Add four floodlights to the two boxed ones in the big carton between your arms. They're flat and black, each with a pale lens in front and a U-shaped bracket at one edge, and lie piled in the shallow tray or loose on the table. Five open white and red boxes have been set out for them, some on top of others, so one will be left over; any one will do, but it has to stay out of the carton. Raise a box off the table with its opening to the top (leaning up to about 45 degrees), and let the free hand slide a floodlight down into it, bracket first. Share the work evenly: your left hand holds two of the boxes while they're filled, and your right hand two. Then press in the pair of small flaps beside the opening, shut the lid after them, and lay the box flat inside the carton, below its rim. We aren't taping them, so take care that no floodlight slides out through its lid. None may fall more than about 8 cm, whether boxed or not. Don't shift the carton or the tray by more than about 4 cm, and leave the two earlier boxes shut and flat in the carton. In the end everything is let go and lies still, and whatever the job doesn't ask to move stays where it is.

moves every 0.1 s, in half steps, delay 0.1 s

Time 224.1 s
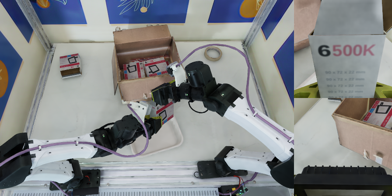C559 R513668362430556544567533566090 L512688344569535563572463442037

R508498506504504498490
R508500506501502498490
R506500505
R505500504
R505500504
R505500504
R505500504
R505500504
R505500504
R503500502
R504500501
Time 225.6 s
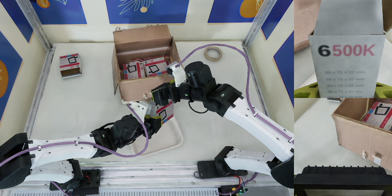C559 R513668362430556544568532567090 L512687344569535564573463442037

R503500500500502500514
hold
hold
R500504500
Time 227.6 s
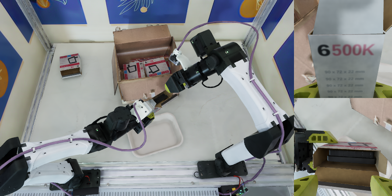C559 R521662360434575502557549566051 L504688352565538566563522425037

R499524469477488497500 L495498504516514518490
R499524472477488497500 L494498505516512515490
R498522476477490497500 L499496502511510511490
R497520478477492497500 L502496497508510506490
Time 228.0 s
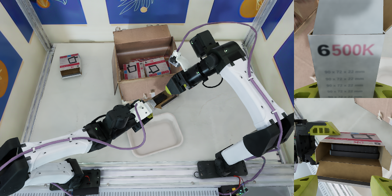C559 R522663358434575498555550567051 L503688353564539566558532425037

R499518479480494497500 L505496494505508504490
R499514479481496498500 L505494494503508502490
R499514479481496498500 L504494495503508502490
R499512482483496499500 L504496495502506501490
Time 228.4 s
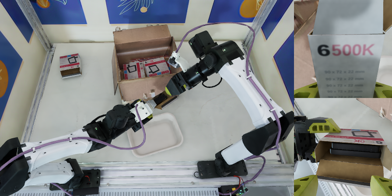C559 R521664357435576494554552566051 L503688353564539566556535425037

R500510487487498500500 L504494495
R500504490493498499500 L502494497
R501500496 L501496498
L501496498
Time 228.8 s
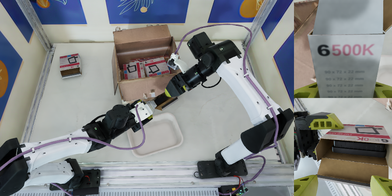C559 R521665356435575489554555564051 L503688352565539565555535424037

hold
hold
hold
L502496501
L502496501
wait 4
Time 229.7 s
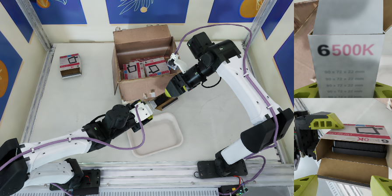C559 R521665356435575489553556564051 L503688352565539565554535424037

hold
hold
hold
R474504488503504500484
R446508475504506501484
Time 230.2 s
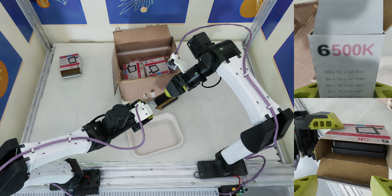C559 R521665356435575489554556564047 L503687352566539565554535424037

R450510479504506501491
R448506475506506502500
R448500480508508503500
R452512483510506503500
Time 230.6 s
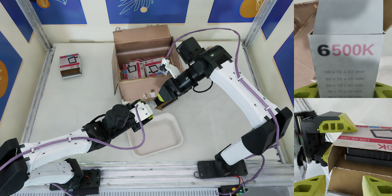C559 R513667351435575486553557563035 L503687352566539565554535424037

R460524489509502505500
R486530512509506502500
R497528523509504502500
R508524522504504501488
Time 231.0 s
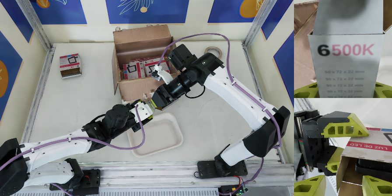C559 R508671348436575485552557564035 L503687352566539565554535424037

R516528518498502499488
R508528522502502501488
R497526523505500504493
R483532512
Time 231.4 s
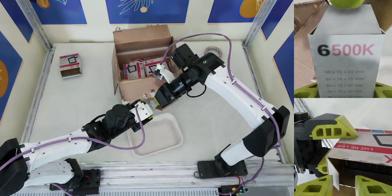C559 R510673351435575487553557563019 L503688352565539565554535424037

R475536503502498501500
R486532505
R498526509
R526484502500498500500
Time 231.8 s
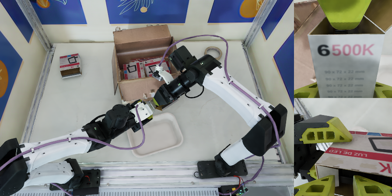C559 R509676352435575486553557563017 L503688352565540565554535424037

R549448492498494499500
R564454512500494500534
R565474528503492502534
R553510523499490502518
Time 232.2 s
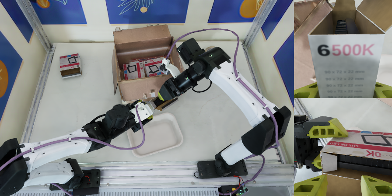C559 R516669355434575489553555564041 L503688352565540565554535424037

R548524530497490500500
R549520535499492502500
R543510533502494504500
R511520516503498502500
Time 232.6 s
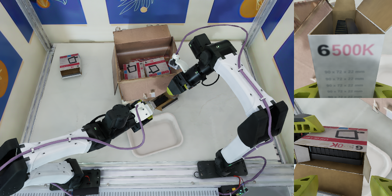C559 R525673363435575489553555564050 L503688352565540565554535424037

R477532497504498501500
R467534487
R472528484501502498500
R475494483506504499500
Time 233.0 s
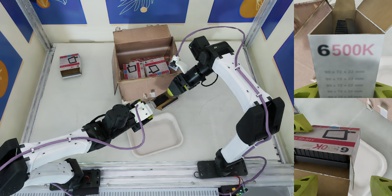C559 R524678364436575486553556564050 L503687352565539565554535424037

R472470478507506501500
R467472467507506501500
R467478464506506499500
R469488471506506502500
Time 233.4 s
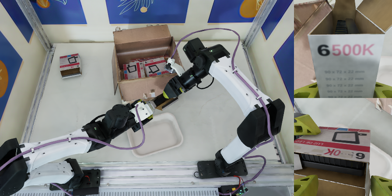C559 R520677361437577488554555564050 L503687352566539565555535424037

R462492468504500505500 L497504500
R459500468500498510500 L498504499
R456504468499494512500
R459500461495492514500
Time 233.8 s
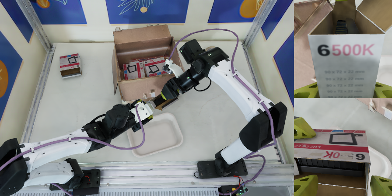C559 R519678361440580493559550563050 L503688352565540565555535424037

R463492456495490514500 L503494502
R488446447491490515500 L506490502504502495490
R510406442489490517500 L506488502504502495490
R512408449499498504500 L506488502504502495490
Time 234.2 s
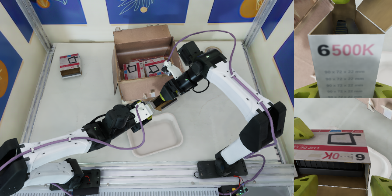C559 R519679361442581494561548563051 L503688352565540565554535424037

R506428456508504493500
R502462461512506481500 L492520497497500508490
R507478478518510474500 L492520497497500508490
R513486493516512479500 L492520497497500508490
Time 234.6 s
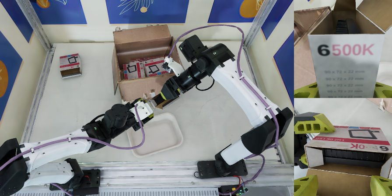C559 R518668356443582495560546566051 L504685353567535565555535424037

R517490501512512484500 L492520497497500508490
R517494501507512491500 L492520497497500508490
R513492500508508493500 L494518498497500508490
R508490499508506496500 L494516498
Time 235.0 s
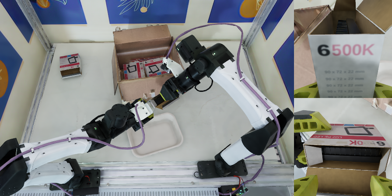C559 R519668355448586499564539566051 L504686353567537565555535424037

R507490498507504498500 L496512499
R505488496506504499500 L497508500
R505490496504502501500 L497504500
R502494497 L497504500
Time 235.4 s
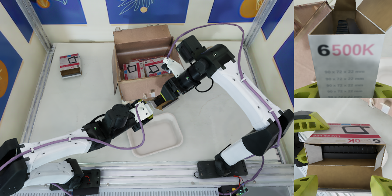C559 R520667355450586502566537565051 L503687352566538565554535424037

R500498500 L497504500
hold
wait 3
R491520515493492512500
R482538529488486526500
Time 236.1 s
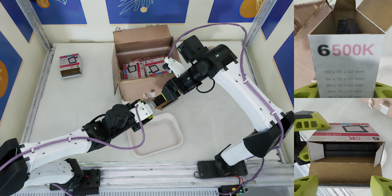C559 R520666355449586503566537565051 L503687352566539565554536424037

R481548534483484532500
R480554535483484532500
R470546519488488521500
R465540506496492512500
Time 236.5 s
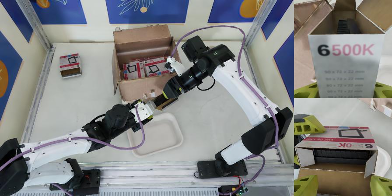C559 R521672359442581496561547564051 L503688352566539565554536424037

R465530496499494507500
R468526493499496507500
R474522495498498506500
R481520498
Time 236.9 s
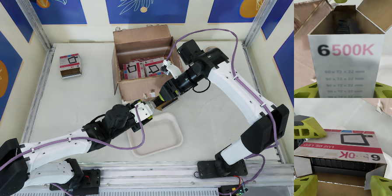C559 R517676358440580493558549565051 L503688352565539565554536424037

R485512496
R488510496
R494494488498498503500 L502496501
R502480481
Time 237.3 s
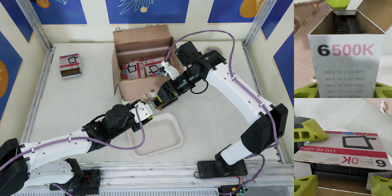C559 R515677358440579493558550565051 L503688352565539565554536424037

R519458482496498502500
R536434483496498505500
R535442487505504494500
R531466489510510480500
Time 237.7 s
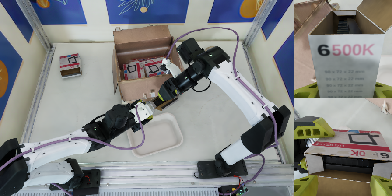C559 R517670357439579494558549565051 L503688352565539565554536424037

R522482484513510477500
R515484487513510477500
R515490494509508485500
R513494500505508491500
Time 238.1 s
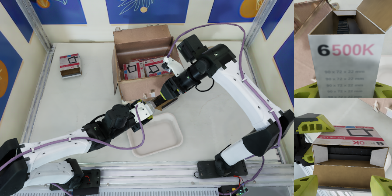C559 R519666355446584501564539566051 L503688352565539565554536424037

R513500500502506494500
R510500500
R506498499
R504498498
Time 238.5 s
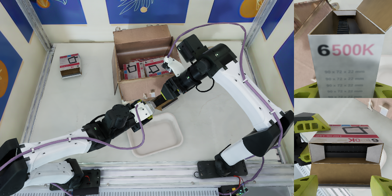C559 R520666356449586503566536565051 L503688352565539565554536424037

R504496498
R501496498
R501498498
hold
